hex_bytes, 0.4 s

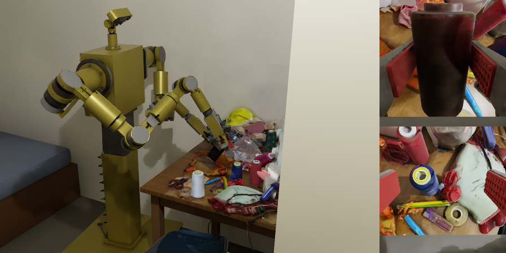R 181 703 1604, 52 85 -5, -9 0 -100, 82. L 140 767 1804, 71 65 -28, 4 -43 -90, 50. Camera 884, 0 34 94, 100 0 0

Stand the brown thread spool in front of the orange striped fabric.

80080080080080080001678977172B6769F3A7C78D
